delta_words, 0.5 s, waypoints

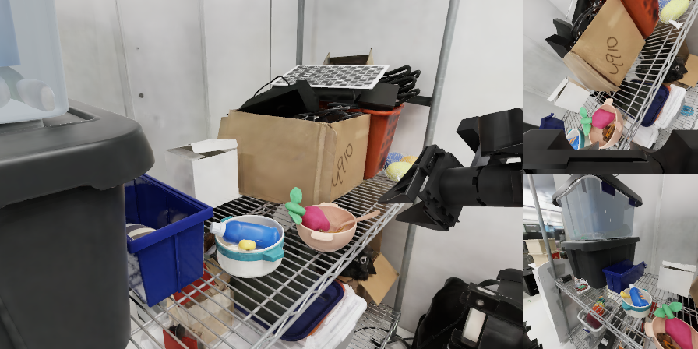R 228 251 485, -41 39 83, 74 68 4, 48. Camera 358, 0 36 93, 100 0 0

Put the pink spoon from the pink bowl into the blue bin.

R right 2 down 9 near 3 tipnear 1 open 1
